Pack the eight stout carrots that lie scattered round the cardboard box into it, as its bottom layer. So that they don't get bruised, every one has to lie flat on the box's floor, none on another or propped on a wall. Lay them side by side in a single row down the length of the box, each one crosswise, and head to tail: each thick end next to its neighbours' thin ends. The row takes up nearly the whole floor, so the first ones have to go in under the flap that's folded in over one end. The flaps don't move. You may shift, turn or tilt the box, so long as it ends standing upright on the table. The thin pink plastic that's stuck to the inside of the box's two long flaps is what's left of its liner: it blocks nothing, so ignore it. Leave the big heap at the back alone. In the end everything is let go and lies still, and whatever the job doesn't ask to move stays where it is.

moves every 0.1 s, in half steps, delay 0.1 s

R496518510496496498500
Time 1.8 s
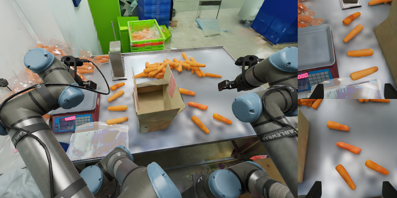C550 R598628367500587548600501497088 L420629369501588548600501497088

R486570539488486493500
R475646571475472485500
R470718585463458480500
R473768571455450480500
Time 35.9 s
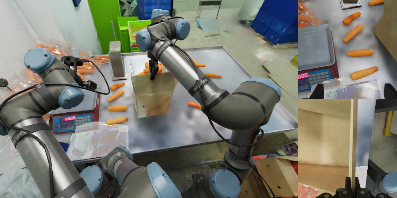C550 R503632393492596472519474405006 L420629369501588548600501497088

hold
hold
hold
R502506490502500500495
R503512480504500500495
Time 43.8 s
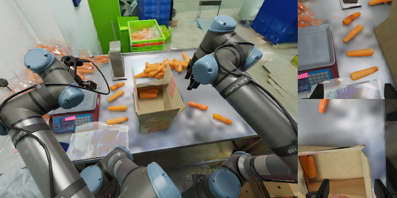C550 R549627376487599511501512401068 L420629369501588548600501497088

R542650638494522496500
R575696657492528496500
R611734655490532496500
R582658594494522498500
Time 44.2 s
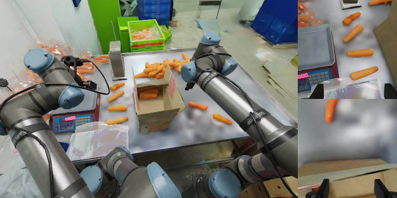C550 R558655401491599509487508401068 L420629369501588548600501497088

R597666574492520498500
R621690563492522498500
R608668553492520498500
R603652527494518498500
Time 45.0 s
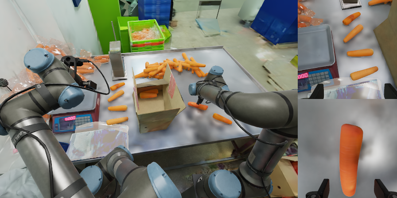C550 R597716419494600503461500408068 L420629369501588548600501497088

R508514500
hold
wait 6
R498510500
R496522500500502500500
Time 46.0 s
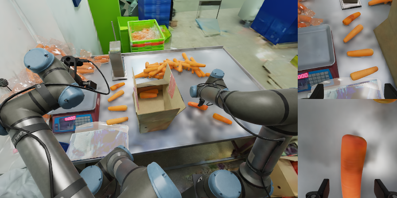C550 R600720418494600503460500408068 L420629369501588548600501497088

R494532500500504500500
R492534498500506500500
R490534498
R490534498498504500500
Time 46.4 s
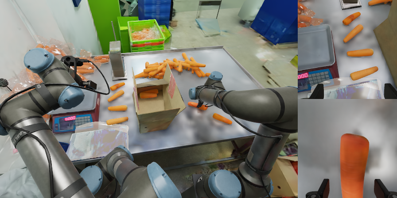C550 R599725419494600503458500409068 L420629369501588548600501497088

R492528500
R496520498
R496514500
R498510498500502500460
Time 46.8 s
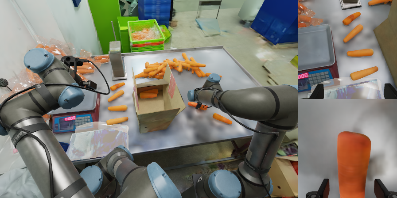C550 R598729419494600503456500410068 L420629369501588548600501497088

R498506498500502500460
R498502498500500500460
R498500498500500500460
R498500498500500500461
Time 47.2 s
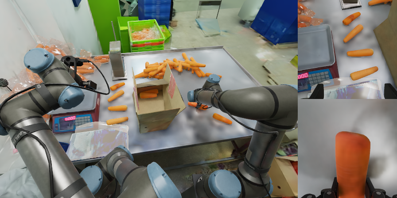C550 R598730419494600503456500410039 L420629369501588548600501497088

R498500498500500500461
R498500498500500500461
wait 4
R498480498
R498462498
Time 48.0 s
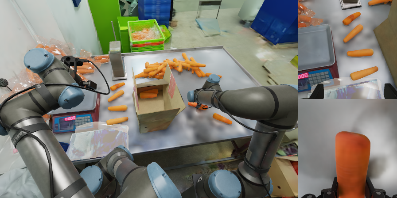C550 R598730419494600503455500411039 L420629369501588548600501497088

R494424492
R487404489
R475384475500494502490
R469382467500488502490
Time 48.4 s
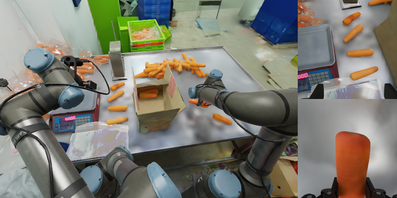C550 R597717417494600502456499410039 L420629369501588548600501497088

R460378458500484504490
R460380456500482504490
R458382454500482504490
R458382456500482504490
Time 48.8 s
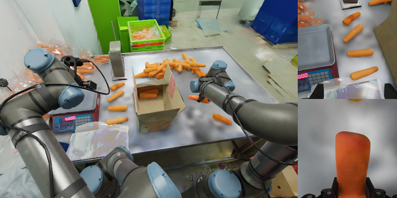C550 R590696409492600501465498406039 L420629369501588548600501497088

R456384454500482504490
R456384452500482504490
R452388446500480504490
R449392442500482504490
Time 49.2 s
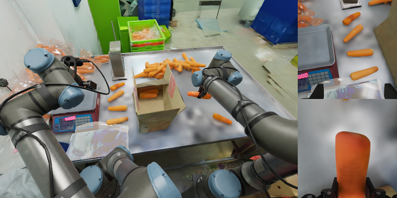C550 R582675400490599500476497403039 L420629369501588548600501497088

R445398438498482504490
R443400434498482504490
R439406431500480504490
R437410427500480504490
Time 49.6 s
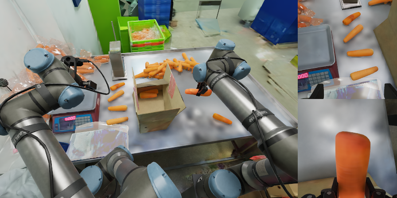C550 R572657389487599497487495401039 L420629369501588548600501497088

R432416423500482504490
R430420421500482504490
R428422417500482504490
R430422419498482504490
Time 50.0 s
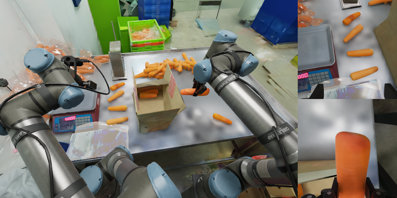C550 R560642374486599495500495400039 L420629369501588548600501497088

R435428425498484502490
R441434431500484502490
R456452448500488502490
R468462461500492502490
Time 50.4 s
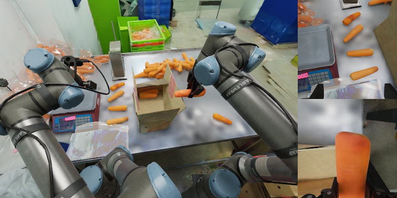C550 R548629361485599493510495401039 L420629369501588548600501497088

R485482481
R494490490
hold
hold
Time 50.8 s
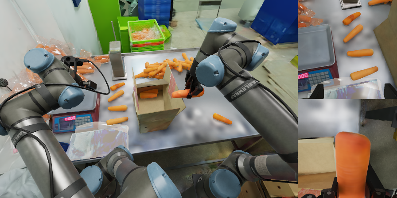C550 R545626357484598492513494401039 L420629369501588548600501497088

hold
R493508512
R468534543
R434574589500502498490
R406618626498506494490
R386660647498508492490
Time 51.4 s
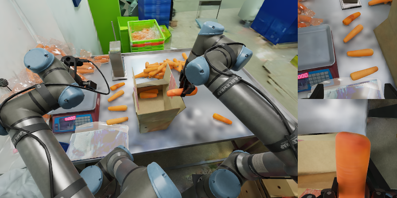C550 R538634368485599493512494401039 L420629369501588548600501497088

R379700654498508492490
R380734648498506494490
R394754629498508492490
R411762604498508492490
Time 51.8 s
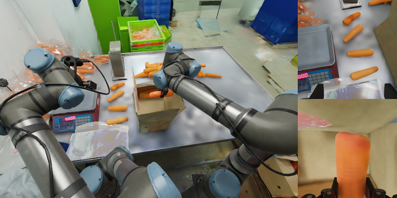C550 R516671395489599492507493400039 L420629369501588548600501497088

R429750577498508492490
R448722554498506494490
R465674532498504496490
R483612515
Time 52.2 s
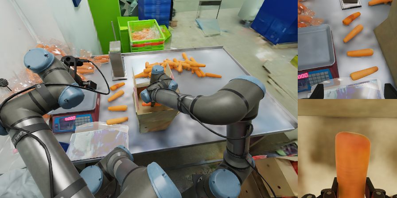C550 R504715409493599491502492400039 L420629369501588548600501497088

R492550504
R498514500
hold
hold
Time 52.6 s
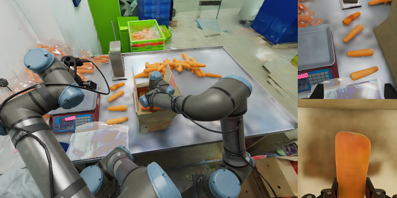C550 R502724411493599491501491400039 L420629369501588548600501497088

hold
R500514500
R500526500
R500528500
R500516500500500498514
R500506500500500498506
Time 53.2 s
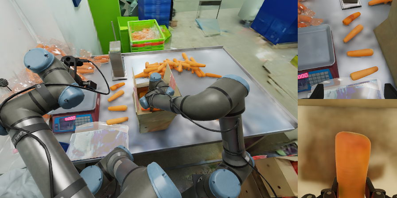C550 R502728411493599491501491400039 L420629369501588548600501497088

R500502500500500500506
hold
hold
hold
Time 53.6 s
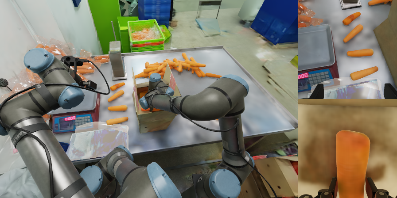C550 R502728411493599491501491400045 L420629369501588548600501497088

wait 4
R500482500
R500464502
R508426498
R516404491
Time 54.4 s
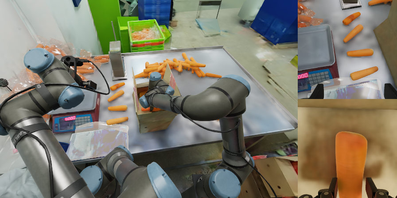C550 R502725411494599490501491400045 L420629369501588548600501497088

R531388477502502500500
R539388468504504502500
R550390458504506502500
R554394456504506502500
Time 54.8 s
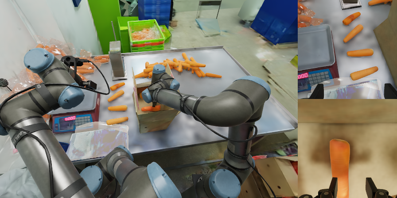C550 R508706406493599492500492400045 L420629369501588548600501497088

R556398451504506502500
R556398451506506502500
R558398451506506502500
R558398451504506502500
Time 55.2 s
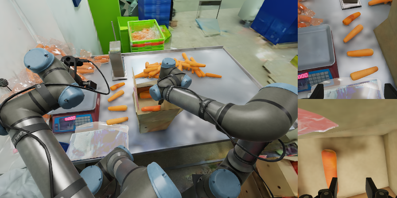C550 R519688397492600495496494400045 L420629369501588548600501497088

R560402447504506502500
R562404445504506502500
R566408443504506502500
R568410443504506502500
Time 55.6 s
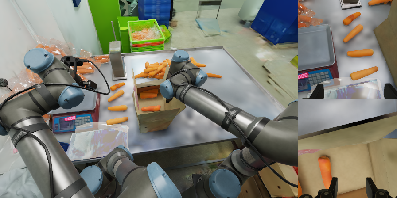C550 R530670387491600497492497400045 L420629369501588548600501497088

R569414439504506502523
R571416437504504502523
R569426441504504502522
R564434445504504502509
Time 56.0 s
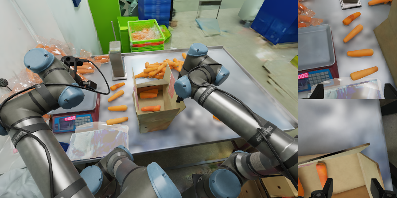C550 R543655376490600500489499401064 L420629369501588548600501497088

R548454458
R537466468502502500500
R517482485
R508490494
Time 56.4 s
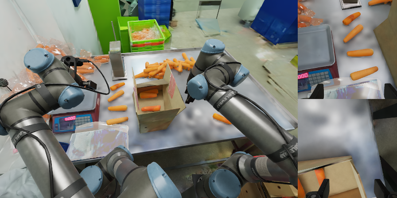C550 R551647369490599501488500401068 L420629369501588548600501497088

R498496500
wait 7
R506508510500502500500
R528534537500506502500
R561572571500512502500
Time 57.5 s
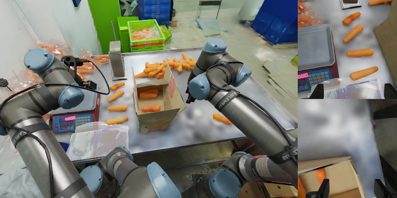C550 R552647370490599502487501401068 L420629369501588548600501497088

R602612598498518502500
R645644608498522502500
R687668600498526504500
R720684576498526504500
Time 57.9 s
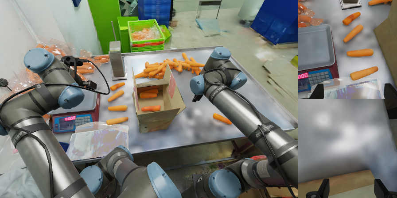C550 R572667387488599503475500403068 L420629369501588548600501497088

R740690541498528504500
R740686503500526504500
R725670468502526504500
R690646447502520504500
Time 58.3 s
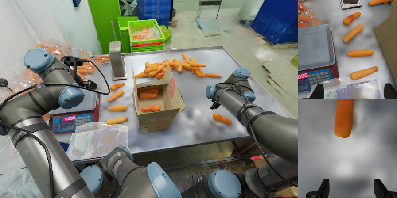C550 R615700394487599506459500409068 L420629369501588548600501497088

R644612444500516504500
R586572458500510502500
R537532478
R508510492
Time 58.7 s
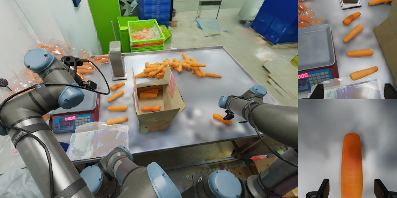C550 R639719386486599509450500413068 L420629369501588548600501497088

R502504496
R500504496
R500504496
R500504496
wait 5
R498512500
R496524502
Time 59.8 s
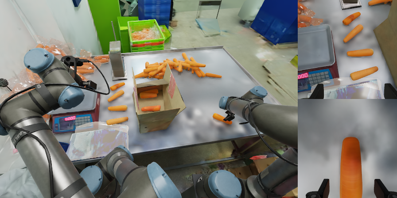C550 R640720386486599508450500413068 L420629369501588548600501497088

R494532502500498500500
R494532502
R494532502500496500500
R494532502
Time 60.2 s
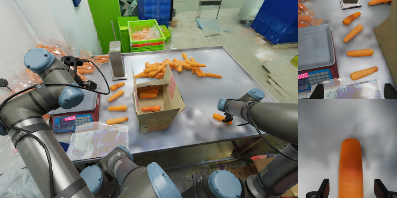C550 R639725386486599508451500413068 L420629369501588548600501497088

R494524502
R496516502
R496512504
R496508502500498500460
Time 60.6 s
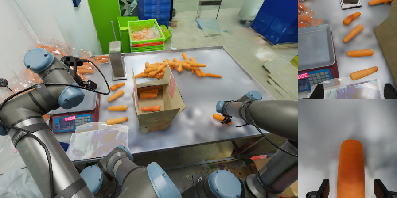C550 R638729386486599508452500412068 L420629369501588548600501497088

R498504502500498500460
R498500500500498500460
R498498500500500500460
R498498500500500500460
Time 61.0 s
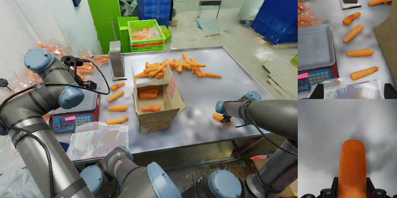C550 R638730386485599508452500412040 L420629369501588548600501497088

R498498500500500500460
R500498502500500500460
hold
hold
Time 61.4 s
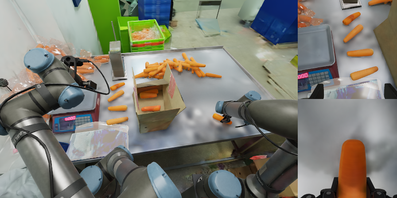C550 R638730386485599508452500412040 L420629369501588548600501497088

hold
hold
R500480502
R500460500
R484428501
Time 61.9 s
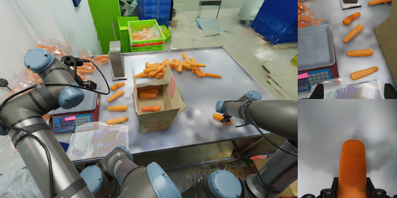C550 R638728386485599508452500412040 L420629369501588548600501497088

R468410499
R442396503500494500490
R428396501500488500490
R414400502498484500490
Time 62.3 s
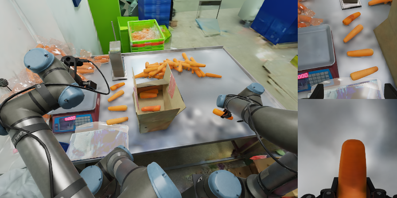C550 R631712386485599507454500411040 L420629369501588548600501497088

R410404500498482500490
R406406500498482500490
R406406500500480500490
R406406502498480500490
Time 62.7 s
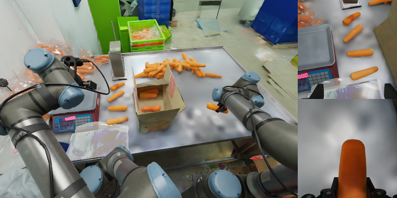C550 R614694386484599504465499406040 L420629369501588548600501497088

R408408502498480500490
R406408502498480500490
R404408500500480500490
R404410500498480500490
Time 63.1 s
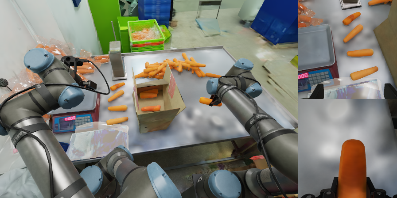C550 R597677387484599501477498403040 L420629369501588548600501497088

R404412500498482500490
R402414502498482500490
R398414501498480502490
R396418501498480502490
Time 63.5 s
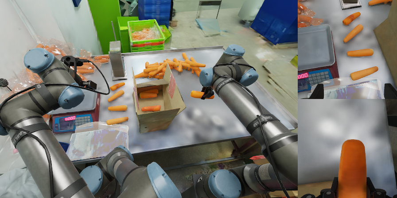C550 R578660387484599498489497401040 L420629369501588548600501497088

R396420501498480500490
R394424503498482500490
R392426503498480500490
R400434502498482500490
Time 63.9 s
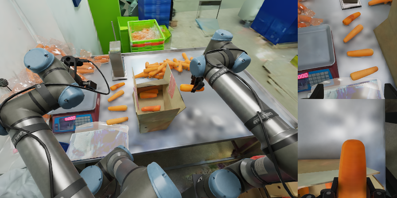C550 R559645387483598495502496400040 L420629369501588548600501497088

R408438500498484500490
R432454501498488500490
R448466500498490500490
R476488501
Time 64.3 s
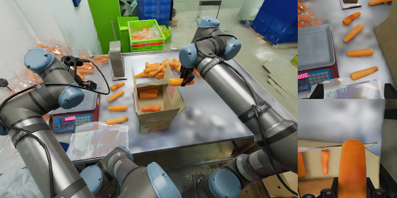C550 R544634387483598493512495401040 L420629369501588548600501497088

R490496500
hold
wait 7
R486522511
R448582536494496498490
